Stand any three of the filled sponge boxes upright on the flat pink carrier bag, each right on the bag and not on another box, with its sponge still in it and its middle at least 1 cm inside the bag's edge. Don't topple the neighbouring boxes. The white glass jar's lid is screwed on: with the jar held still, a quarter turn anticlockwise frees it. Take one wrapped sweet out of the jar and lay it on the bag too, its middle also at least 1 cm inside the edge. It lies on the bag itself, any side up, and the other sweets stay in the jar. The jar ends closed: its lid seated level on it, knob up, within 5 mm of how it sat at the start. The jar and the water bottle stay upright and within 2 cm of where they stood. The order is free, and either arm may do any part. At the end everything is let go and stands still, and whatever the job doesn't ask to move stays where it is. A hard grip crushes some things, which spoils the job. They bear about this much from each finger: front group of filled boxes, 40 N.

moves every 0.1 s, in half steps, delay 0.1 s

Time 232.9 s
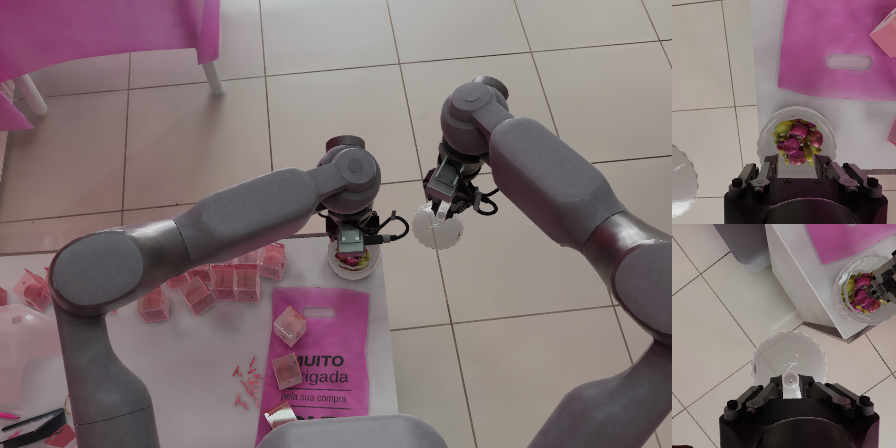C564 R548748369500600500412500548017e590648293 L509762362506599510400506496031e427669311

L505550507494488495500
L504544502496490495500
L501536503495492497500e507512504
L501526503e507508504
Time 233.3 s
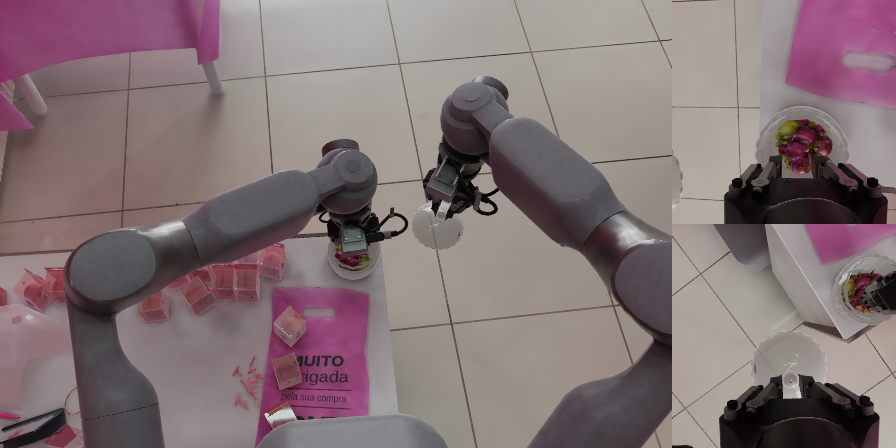C564 R548748369500600500412500548017e590648293 L510770363508599507401509489029e428673312

L499522502
L502520501
L502520501
L500512500500500500486
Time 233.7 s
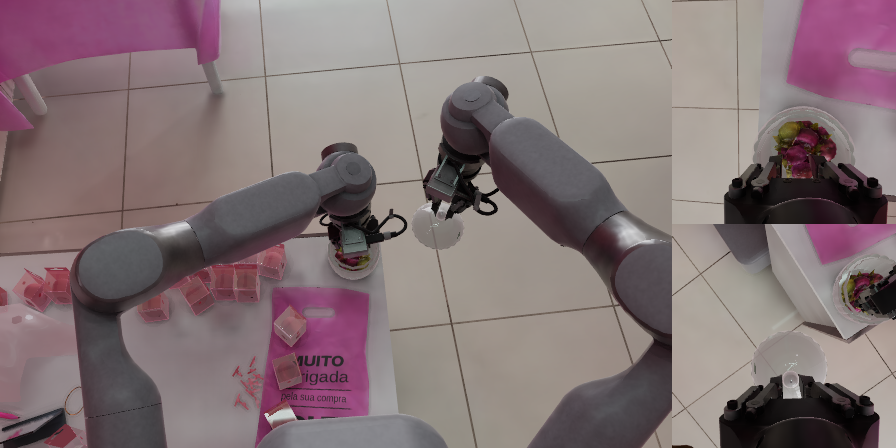C564 R548748369500600500412500548017e590648293 L511774363509599506401509488029e429675313

L500504500500500500486
L500502500500500500490
L500502500500500500495
L500502500500500500495
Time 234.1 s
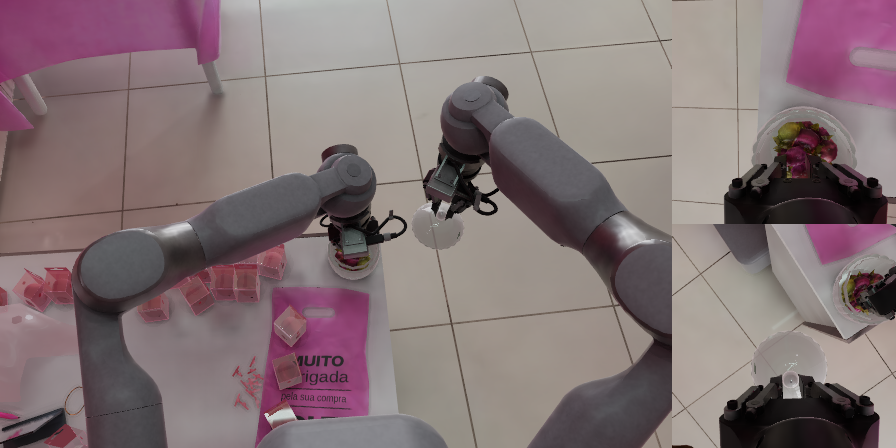C564 R548748369500600500412500548017e590648293 L511775363509599506401509488019e429675313

L500500500500500500495
L498480499500500500505
L497460496
L495440497
L495430497
L496438498
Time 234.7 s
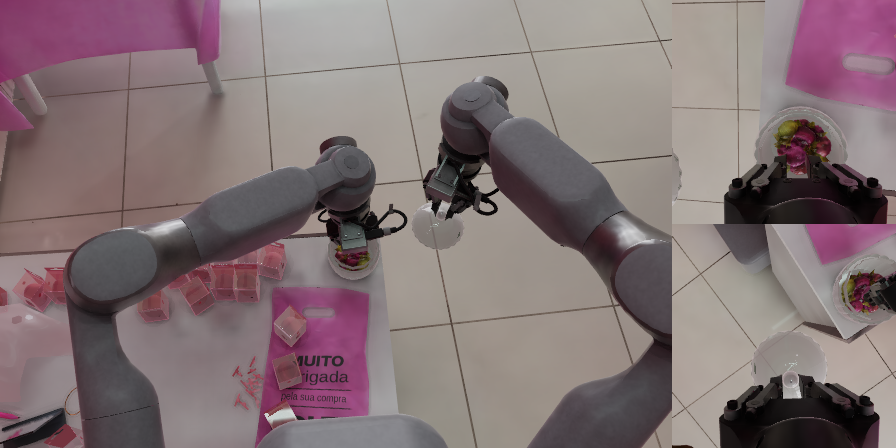C564 R548748369500600500412500548017e590648293 L510767362508600505401509488019e428672312

L498450499
L499474497e502476492
L500488500e505482496
hold
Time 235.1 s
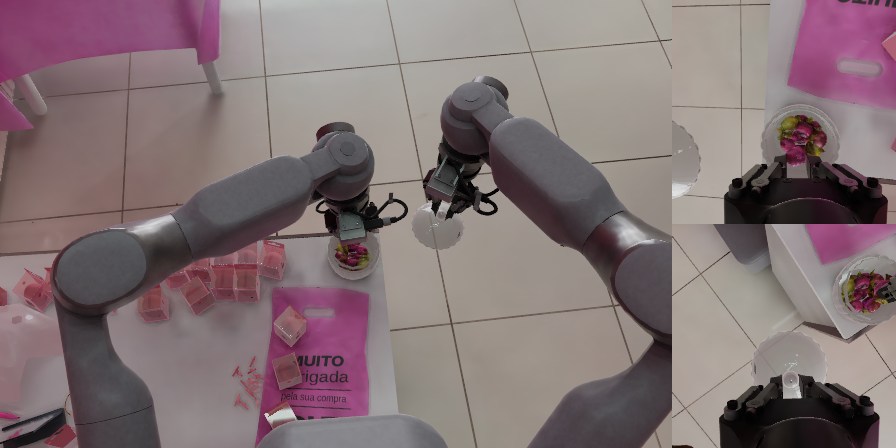C564 R548748369500600500412500548017e590648293 L509759362509599506401510488019e427667310

hold
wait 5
L498500483500502500500
L493500465
L486498441500506500500
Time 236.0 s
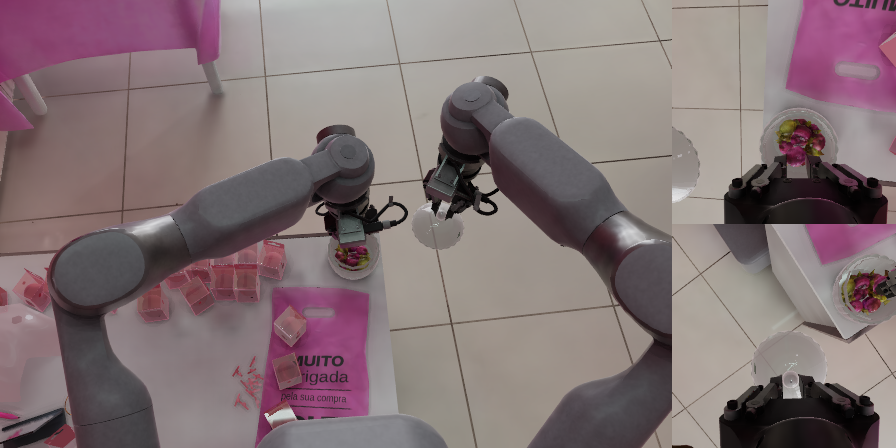C564 R548748369500600500412500548017e590648293 L509759360509599506401509488019e426665309

L483496424500508500500
R482500495500496500490 L483494403500510500500e459456470
R465500493500490500490e479486505 L481494389500512500500e460452464
R438498488500482500490e468484510 L472496384501512503500
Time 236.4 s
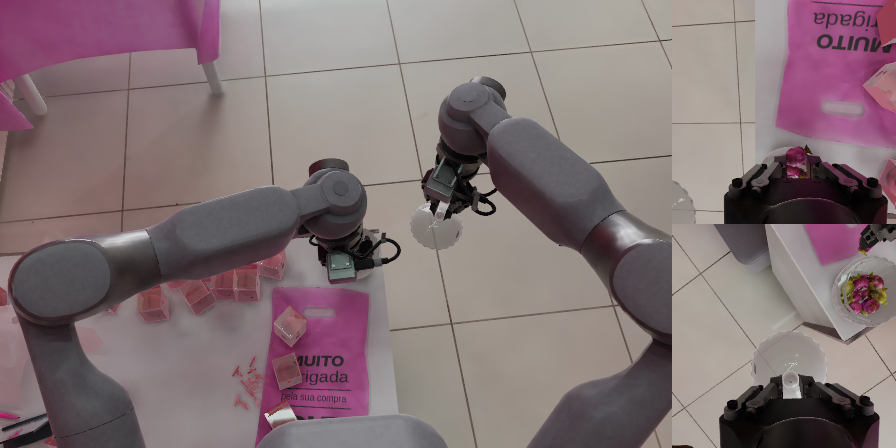C564 R546748369500600500412500547017e589648294 L506758343510599505401510494019e418660305

R425498484500478500490 L473500382501512503500
R403500479500472500490 L479528397500512500500
R393504476498468499490 L483556410500514500500
R393504476498468499490 L486574445497512501500e498514508
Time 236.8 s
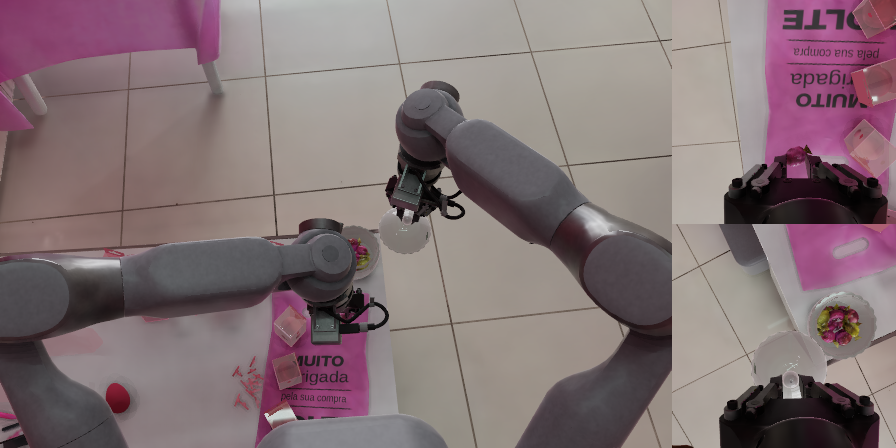C564 R526747365500600500404500528017e579645297 L501763320510599506400509503019e412656300

R401502478500470500490 L492576471497508501500e510520516
R423510483500476500490 L492558494
R442520486500482500490e481522524 L497542494499504502500
R471528492500490500490e498530521 L500528500
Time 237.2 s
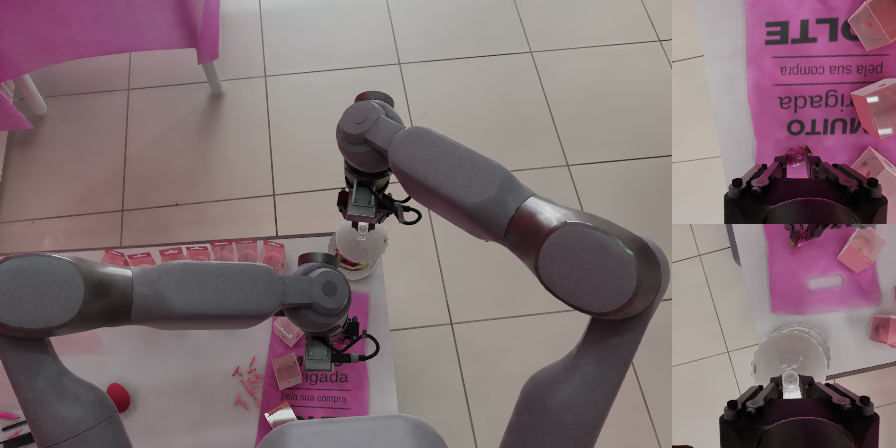C564 R511748362500600500401500512017e571645301 L500774317509599504401509507019e412659302

R488530494 L499524497
R499528497 L499512502
R499524497 L499504502
R501522498
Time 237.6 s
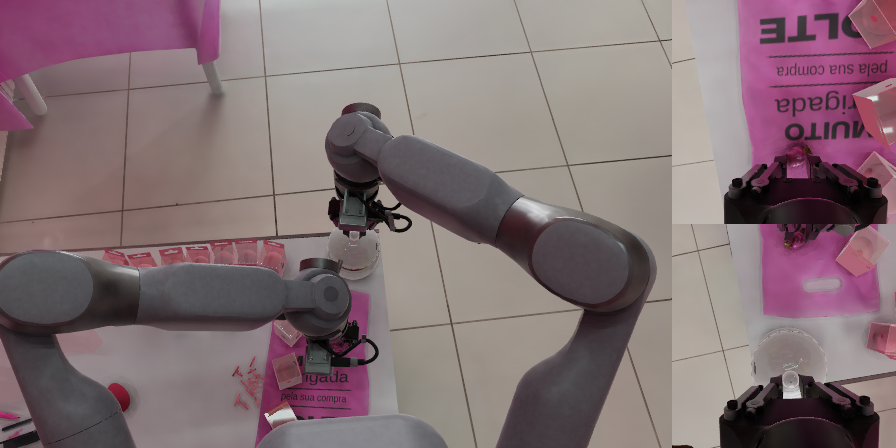C564 R508753362500600501400500509017e571649304 L500778317509599504401509508019e413661304

R502522496e510522512 Le492514503
R502514496e509520509 L501500503500498500516e492514503
R500506496 L502500501499498497516
L499500502500500500511
